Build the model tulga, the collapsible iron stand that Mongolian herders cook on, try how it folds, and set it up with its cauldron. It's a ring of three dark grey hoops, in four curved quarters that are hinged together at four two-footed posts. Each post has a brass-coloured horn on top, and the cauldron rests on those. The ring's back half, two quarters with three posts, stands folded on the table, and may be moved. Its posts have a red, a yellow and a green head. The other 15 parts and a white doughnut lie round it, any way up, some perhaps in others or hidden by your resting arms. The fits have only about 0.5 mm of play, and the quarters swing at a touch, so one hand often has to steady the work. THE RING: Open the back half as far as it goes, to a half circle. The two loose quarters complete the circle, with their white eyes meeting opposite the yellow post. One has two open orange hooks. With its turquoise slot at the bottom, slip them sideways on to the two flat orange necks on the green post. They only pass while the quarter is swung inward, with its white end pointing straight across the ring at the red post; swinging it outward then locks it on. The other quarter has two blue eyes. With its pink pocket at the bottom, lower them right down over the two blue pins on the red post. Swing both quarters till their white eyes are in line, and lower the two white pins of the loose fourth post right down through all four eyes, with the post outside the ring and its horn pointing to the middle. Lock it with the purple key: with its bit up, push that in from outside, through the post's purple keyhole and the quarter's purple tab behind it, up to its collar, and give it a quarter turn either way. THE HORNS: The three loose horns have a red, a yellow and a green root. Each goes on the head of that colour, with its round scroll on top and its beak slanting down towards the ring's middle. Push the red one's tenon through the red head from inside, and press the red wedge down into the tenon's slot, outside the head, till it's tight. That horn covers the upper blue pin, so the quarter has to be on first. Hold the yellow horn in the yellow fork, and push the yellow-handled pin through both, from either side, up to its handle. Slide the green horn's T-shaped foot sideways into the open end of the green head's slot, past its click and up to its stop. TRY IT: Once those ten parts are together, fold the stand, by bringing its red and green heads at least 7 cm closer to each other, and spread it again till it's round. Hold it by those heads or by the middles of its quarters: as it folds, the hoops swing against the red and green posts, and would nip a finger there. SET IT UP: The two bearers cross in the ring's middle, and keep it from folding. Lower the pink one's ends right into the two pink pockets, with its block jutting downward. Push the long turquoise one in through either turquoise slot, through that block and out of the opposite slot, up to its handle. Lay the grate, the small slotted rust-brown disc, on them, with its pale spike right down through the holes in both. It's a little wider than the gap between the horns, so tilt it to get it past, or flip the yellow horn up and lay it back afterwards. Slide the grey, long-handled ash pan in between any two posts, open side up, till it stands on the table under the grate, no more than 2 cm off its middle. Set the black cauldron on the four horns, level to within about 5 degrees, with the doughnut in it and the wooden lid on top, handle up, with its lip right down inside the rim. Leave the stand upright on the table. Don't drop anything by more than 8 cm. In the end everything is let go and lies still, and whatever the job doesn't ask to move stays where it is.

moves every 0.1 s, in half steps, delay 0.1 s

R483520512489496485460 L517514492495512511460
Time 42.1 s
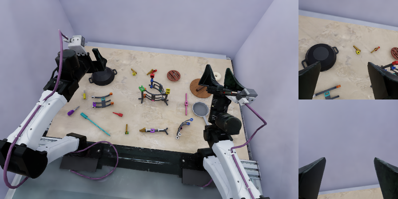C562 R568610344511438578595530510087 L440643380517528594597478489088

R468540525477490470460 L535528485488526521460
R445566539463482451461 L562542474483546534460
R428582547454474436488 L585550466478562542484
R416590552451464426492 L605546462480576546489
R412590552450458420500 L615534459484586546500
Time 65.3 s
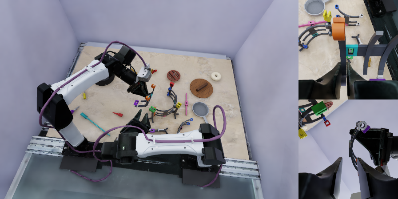C562 R496653315504550586421449534027 L504660340581548466465494407009

R504500504503500494500
R506498501
R506498501
R506498499
R504498500
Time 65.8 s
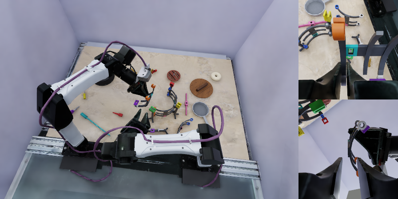C562 R496653315506549587419451532027 L504660340581548466465494407009

hold
hold
hold
hold
R505502516
R511502529498502500500
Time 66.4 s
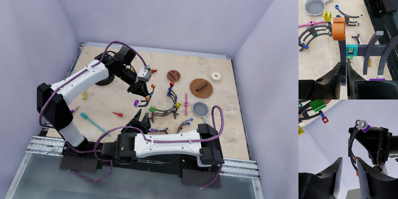C562 R496653315506548587419452532027 L504660340581548466465494407009

R511502535
R504492526497502508500
R497488510497500512500
R494488501499498512500
R494490499499498510500
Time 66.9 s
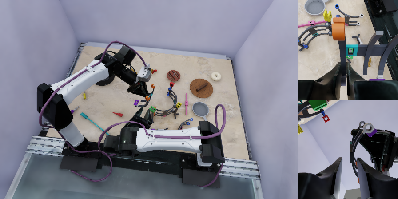C562 R498655320510549587417455534027 L504660340581548466465494407009

R496492504499498510500
R499492510499498510500
R501494516499500510500
R504498520499500508500
R504500520499500508500
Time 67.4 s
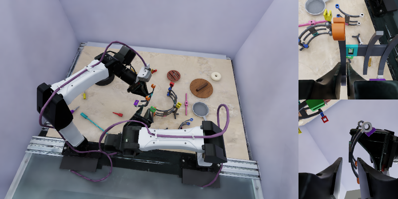C562 R499654322508549587418454534027 L504660340581548466465494407009

R502502520499500506500
R502500518499500508500
R500500520499500508500
R499500514499498508500
R497498508499498508500
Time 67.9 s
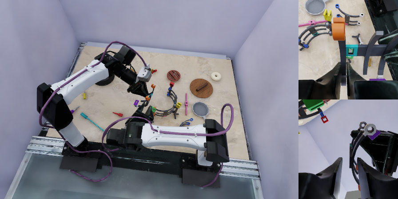C562 R500655325509549587418455534027 L504660340581548466465494407009

R496496502499498508500
R496496500499500508500
R498498500499500506500
R498498500499500506500
R498498500499500506500
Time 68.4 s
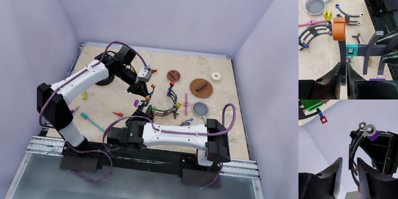C562 R500655325508549587418454534027 L504660340581548466465494407009

hold
hold
hold
hold
hold
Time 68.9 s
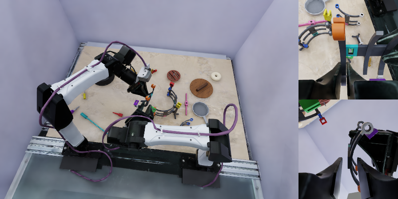C562 R500655325507549587419452534027 L504660340581548466465494407009

hold
hold
R500500500500500500478
R500500500500500500478
R500500500500500500485
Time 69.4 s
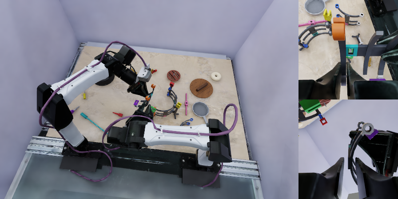C562 R500655325507550587419452534008 L504660340581548466465494407009

hold
hold
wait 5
R500500500500500500493 L500500500500500500518
R500500500500500500493 L500500498500500500518
R500500500500500500493 L498500498498500500517
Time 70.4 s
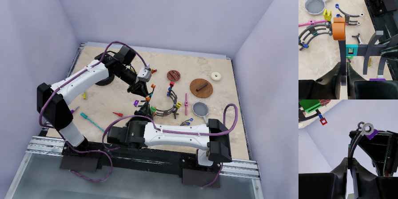C562 R500655325507550586419452534008 L504660340581548466465494407017

hold
R504500500500502498493 L492498499
R508500499 L488494501
R527498487494510503493 L484488503
R544496478489520507493 L484484503
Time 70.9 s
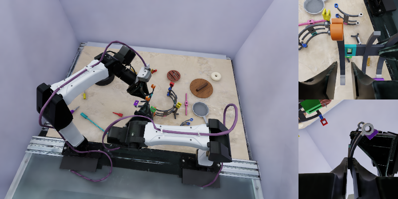C562 R500655325507551586419452535008 L503659340580549466465493407026

R577484465478538522493 L480482506
R598468457473556537493 L480486504
R606460456476566561493 L474480502496502500500
R613460457481572576493 L470474503494504501500
R619470461483574580493 L468468505494502501500
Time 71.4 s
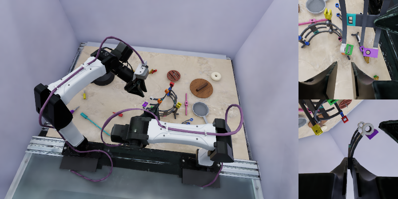C562 R514652320516564575444443560008 L500654341581549467465495406026

R615478461482572582493 L469472507492502501500
R609494466475572575493 L466484499478492504500
R605508468468570569493 L461488494468484505500
R600520475462570562493 L452508478446468505500
R592530477457568558493 L445518465428454507500
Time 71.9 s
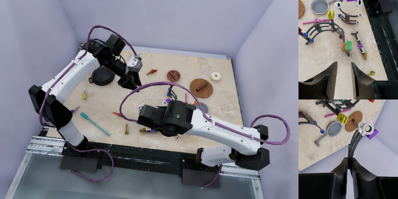C562 R536648317510579560507439579008 L493648343583547470471490405026

R577534489453566555493 L442540455412446506500
R562538498453562553493 L450552462408442503500
R545540514465558559493 L468576479406444501500
R533542529480554564493 L477594492403446499500
R528544542497552571493 L492604505409452496500
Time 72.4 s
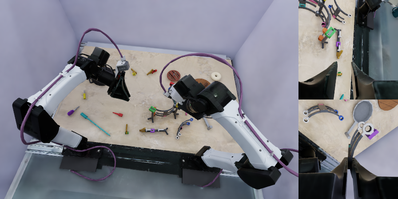C562 R557654318508593535563468571007 L482659334590538478504442419026

R523540554509550572493 L499606512415456496500
R528554564512562569493 L508600517427464495500
R535566571510574567493 L514594523437470492500
R485526578502582546493 L518592524445476493500
R436476584494588525493 L518592522447478493500
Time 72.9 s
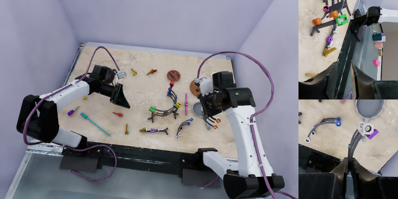C562 R571665323495593535596495526007 L482678334594530483520412456026

R370448611497582512493 L518586522453480494500
R351448624502590504493 L518584520457482494500
R354488618510598501493 L518580518463486493500
R358520616514600499493 L517576512467488495500
R362554611524594500493 L515564507474492496500
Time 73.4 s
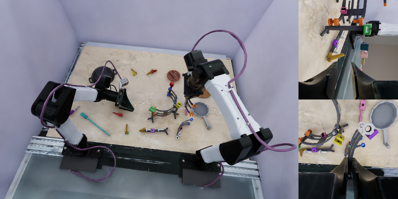C562 R544661344507594534599497487007 L485694338596525486523404484026

R364570613532586501493 L510554501478494498500
R373596602537574505493 L505538491486498497500
R377600602541564506493 L501528484490500499500
R405592577539546508493 L498520480492502499500
R423606557529534511492 L498516480492502499500
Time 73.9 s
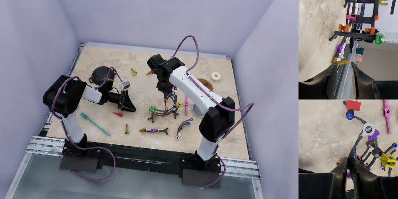C562 R524674357526587542588497452009 L486699340596524488523403491026

R454608520513520509491 L496518480492502501500
R477606494501512508491 L496518480492502501500
R485578491497508506492 L496520480492502501500
R484536498501504506492 L496518480492502501500
R479508508505502508492 L497512486
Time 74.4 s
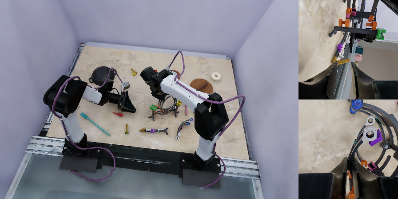C562 R521689356529586542584498446009 L486701338596524486523403494026

R481504508505502506492 L499504494
R484506505503502506492
R486506503
R488506503
R492506501
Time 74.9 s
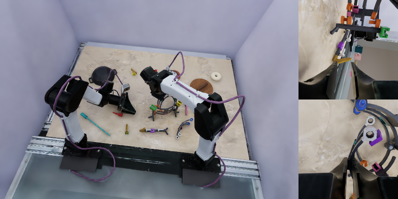C562 R520689357527586544583502445009 L486702338596523486523403494026

R494506499
R496506498
R496506498
R498506498
R498504498
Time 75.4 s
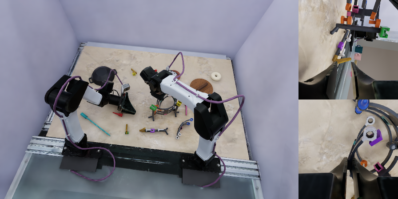C562 R519690358527586544583502444009 L486702337596523486523403494026

hold
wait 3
R499488506498500496492 L502502504503490508500
R499476512495500494492 L507504507503482516500
R488464517495500494492 L511498505508470523500
R480454518 L515484513517462527500
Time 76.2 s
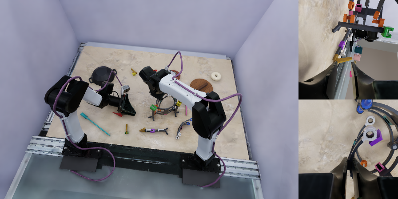C562 R518689359527586543583501444009 L486703335595528488528404499026

R472450505 L515474513522458522500
R465450493496502496492 L515474515522456516500
R455454486496500498492 L511482515517462510500
R449458487496498502492 L509486513515468509500
R472464505492494521492 L506486522513478505500
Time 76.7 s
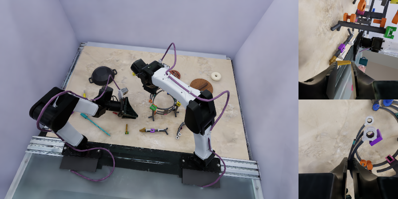C562 R507681361525586544584503446008 L489700330592538505538408497026

R494464523488492539492 L504486522512484501500
R530494537489490551492 L502490524512488499500
R553512553497490557492 L500492522510490499500
R561526530504490546492 L500492520510492499500
R542524516509490535492 L502492522510492501500
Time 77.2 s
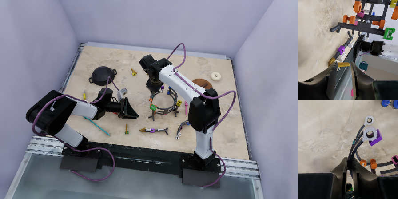C562 R515688364507594533582514444008 L489700331592539508539408497026

R522514496512490523492 L502492520510492501500
R514512477509492513492 L502492520510492501500
R511494487509494509492 L502490518510494499500
R506478499511496509492 L501490514508496499500
R497466514513496509492 L501492510506498497500
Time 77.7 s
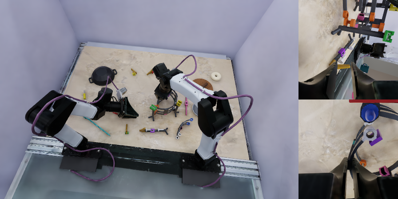C562 R519696359501595531582517446008 L489699332591539512540408496026

R497466514513496509492 L501496506
R501468510511496507492 L500496504
R503470508509496505492
R503472506509498505492
R505482506506498503492
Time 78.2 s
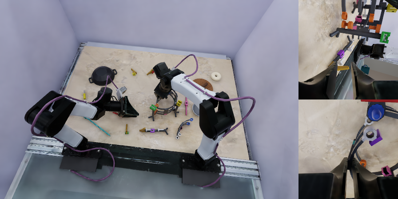C562 R518693360498594535582521448008 L489699333592538513539408494026

R505494506
R504504502
R502508500
R500508498
R500506498
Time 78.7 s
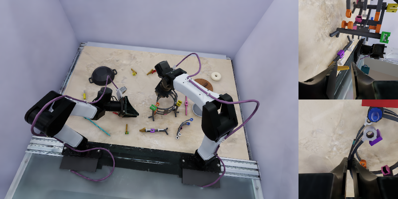C562 R519691361496593537582524449008 L489699333592538513539408494026

R500506500
R500504500
R500504500
R500504500
R500504500
hold
hold
R500504500
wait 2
R498504496495502494492
R493504491493500491492
R495504490493500491492
R497496494497502492492
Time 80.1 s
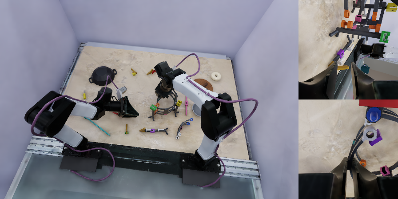C562 R519693360498594534583521448008 L489699333592538512539408494026

R496488496
R496486500
R494486501
R496486500
R494488501
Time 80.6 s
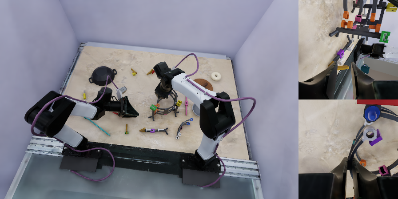C562 R519692360500594534583519448008 L489699333592538512539408494026

R498492500
R500496500
hold
hold
hold
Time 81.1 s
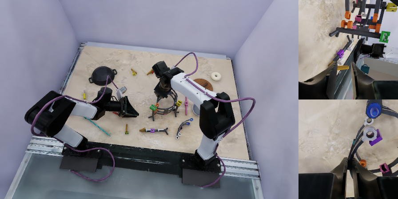C562 R519692360501594535583519447008 L489699333592538512539408494026

hold
R498500498
R496500496
R495500494
R493500493
R493500493
R495500492
R495500490
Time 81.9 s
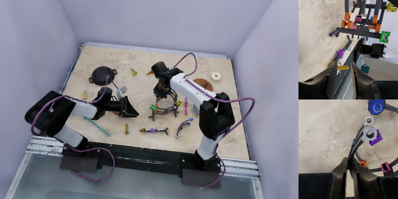C562 R517691359501594535583519448008 L489699333592538512539408494026

R497500490498498500492
R497500492
R501500492
R499500494
R499500494
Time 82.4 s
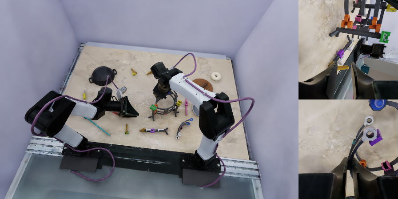C562 R517692358501594534583519448008 L489699333592538512539408494026

R500500496
R500500496
R500500496
R500500496
R500500496
R500500496
R500500496
R500500496
hold
R497500492
R495500486
R495500486
R494500482
R492498481
R495498484
R499498490
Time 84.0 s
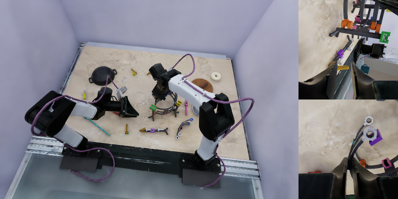C562 R515692356500594534584518450008 L489699333592538512539408494026

R504498496
R502498496
R502498496
R502498496
R502498496
R502498496
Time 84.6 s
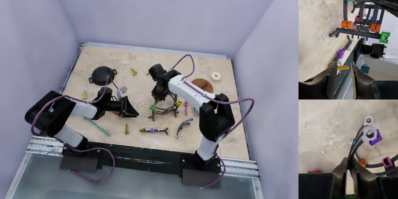C562 R515692355501594534584518448008 L489699333592538512539408494026

hold
hold
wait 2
R488498499500484498492
R478498496500468498492
R470498497502454498492
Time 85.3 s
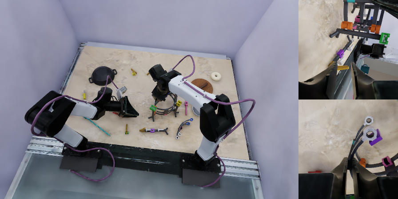C562 R515692354500594534585518450008 L489699333592538512539408494026

R464498499502444498492
R462498506502440500492
R461498508502438500492
R459498510502438500492
R457500514502438500492
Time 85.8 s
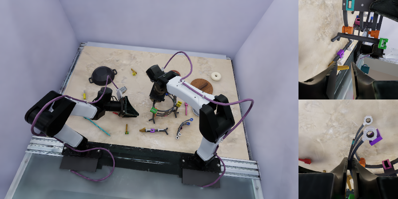C562 R511691352492594532596516477008 L489699333592538512539408494026

R459500516502440502492
R463500515502444502492
R467500515502452504492
R469502515502456504492
R471502513504456504492
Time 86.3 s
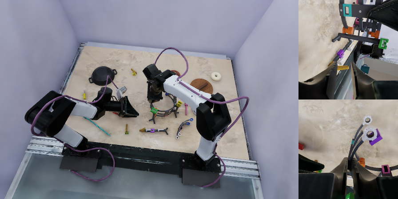C562 R506691350483595528599516505008 L489699333592538512539408494026

R471502513504458502492
R475504516502468502493
R478504520502478504493
R482502522502486504493
R486502521502490504493
